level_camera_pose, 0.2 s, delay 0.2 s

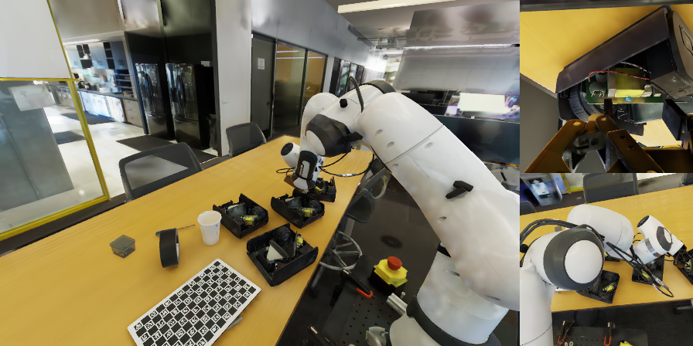R 324 520 989, 58 71 41, -55 -2 83, 49. Camera 603, 2 42 91, 100 -4 0
R581630497558571541445498583049

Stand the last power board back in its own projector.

R578609492559571539445500584048
